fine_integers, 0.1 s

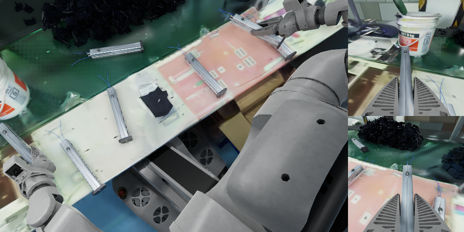R 95 -652 94, 72 7 -70, 9 -100 0, 36. L 404 312 82, 83 0 -56, -1 -100 0, 39. Base. Camera -76 102 834, 23 -28 -93, -76 -65 0
9497,-65238,9395,-28545,-1259,-12092,3615,40395,31151,8174,-27705,146,-14810,3906,0,0,0

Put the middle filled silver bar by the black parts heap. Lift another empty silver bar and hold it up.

11431,-63694,9973,-28417,-1900,-11979,0,40393,31154,8165,-27706,145,-14807,0,-9,3,-3
